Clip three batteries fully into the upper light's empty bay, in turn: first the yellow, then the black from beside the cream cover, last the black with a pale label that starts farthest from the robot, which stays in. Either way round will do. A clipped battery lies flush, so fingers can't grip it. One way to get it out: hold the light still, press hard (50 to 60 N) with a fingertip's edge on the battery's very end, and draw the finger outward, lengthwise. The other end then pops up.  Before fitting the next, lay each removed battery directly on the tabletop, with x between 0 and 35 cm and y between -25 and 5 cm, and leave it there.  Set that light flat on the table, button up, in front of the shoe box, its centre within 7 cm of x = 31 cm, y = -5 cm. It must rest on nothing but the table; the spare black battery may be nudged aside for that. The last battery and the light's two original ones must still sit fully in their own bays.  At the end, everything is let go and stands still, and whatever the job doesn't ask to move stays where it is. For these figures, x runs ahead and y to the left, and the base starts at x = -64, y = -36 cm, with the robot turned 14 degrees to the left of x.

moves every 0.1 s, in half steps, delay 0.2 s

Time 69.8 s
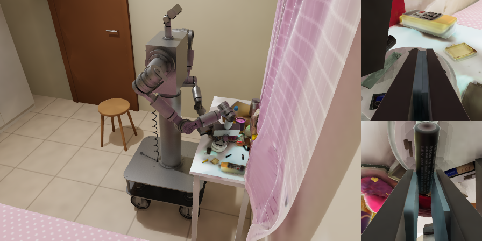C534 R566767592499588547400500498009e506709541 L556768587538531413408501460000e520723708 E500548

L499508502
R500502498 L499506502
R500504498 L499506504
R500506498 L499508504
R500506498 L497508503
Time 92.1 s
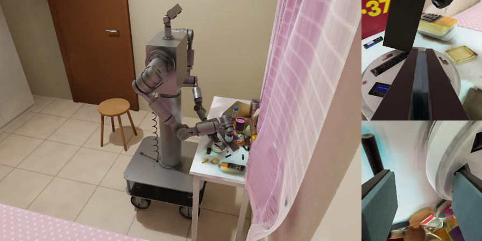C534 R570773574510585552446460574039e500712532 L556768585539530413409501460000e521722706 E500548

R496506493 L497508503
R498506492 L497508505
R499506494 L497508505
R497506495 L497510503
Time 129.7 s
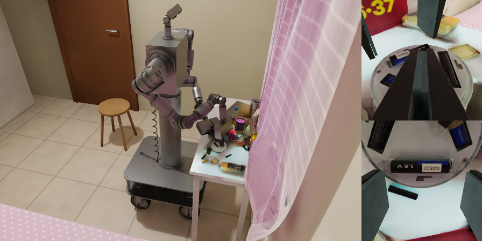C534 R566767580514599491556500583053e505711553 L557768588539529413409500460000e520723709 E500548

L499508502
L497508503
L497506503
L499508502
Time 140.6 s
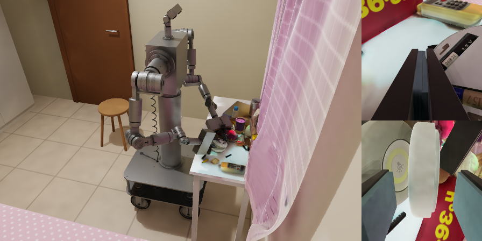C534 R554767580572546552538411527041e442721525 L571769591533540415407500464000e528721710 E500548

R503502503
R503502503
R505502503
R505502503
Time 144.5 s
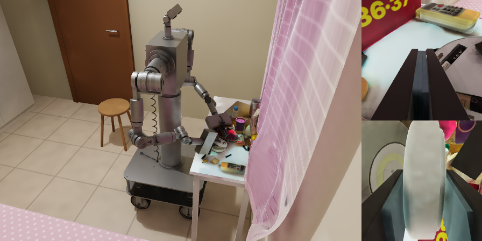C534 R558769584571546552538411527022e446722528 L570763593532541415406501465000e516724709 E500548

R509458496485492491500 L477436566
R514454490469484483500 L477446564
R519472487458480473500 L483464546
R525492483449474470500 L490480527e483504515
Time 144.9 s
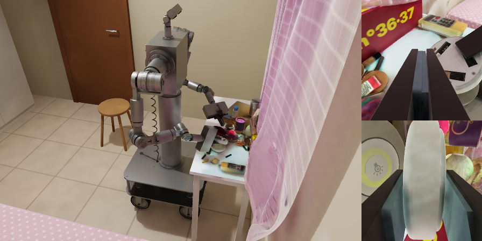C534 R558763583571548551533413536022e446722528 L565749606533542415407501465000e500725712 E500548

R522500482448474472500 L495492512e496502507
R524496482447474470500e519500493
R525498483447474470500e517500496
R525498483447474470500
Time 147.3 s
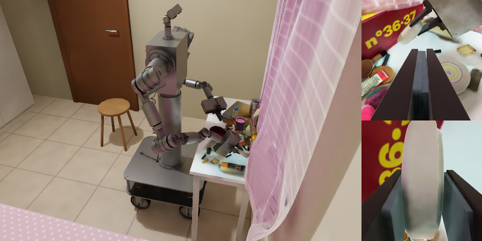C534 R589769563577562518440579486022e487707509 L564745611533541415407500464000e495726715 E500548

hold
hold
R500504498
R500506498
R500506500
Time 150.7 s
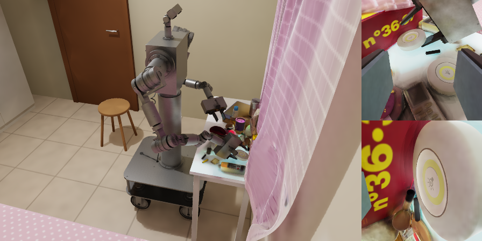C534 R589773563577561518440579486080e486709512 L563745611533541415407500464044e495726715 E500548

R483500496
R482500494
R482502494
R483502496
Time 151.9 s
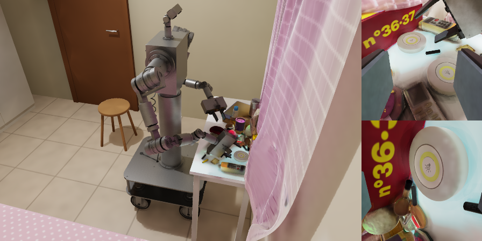C534 R579767561577561518440579487080e479707505 L563745611533541415407500464044e495726715 E500548

R473458492e477492481
R474460494
R482472494
R489484497
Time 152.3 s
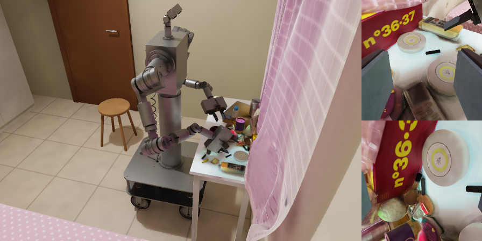C534 R574757560577561518440579487080e475704500 L563745611533541415407500464044e495726715 E500548

R496492499
hold
hold
hold
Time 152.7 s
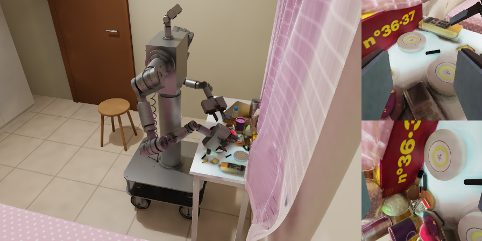C534 R571754559577561519440579487080e474703498 L563745611533541415407500464044e495726715 E500548

hold
hold
hold
hold
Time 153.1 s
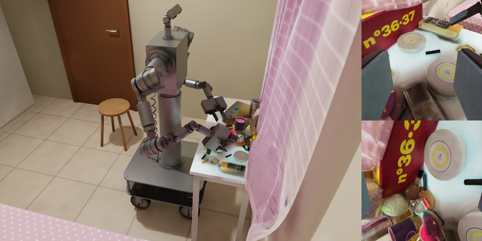C534 R571754559577561519440579487080e474703498 L563745611533541415407500464044e495726715 E500548

hold
hold
hold
hold
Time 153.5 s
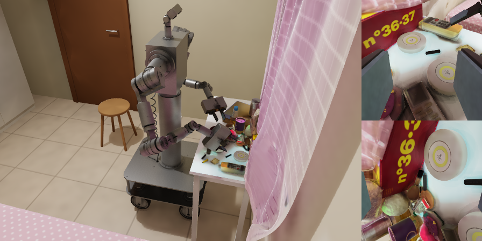C534 R571754559577561519440579487080e474703498 L563745611533541415407500464044e495726715 E500548

hold
hold
hold
hold
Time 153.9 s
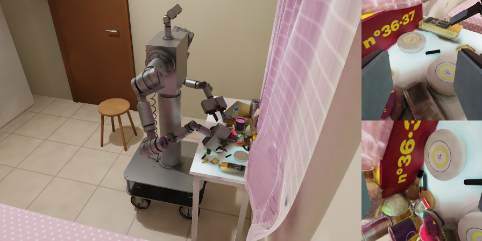C534 R571754559577561519440579487080e474703498 L563745611533541415407500464044e495726715 E500548

done
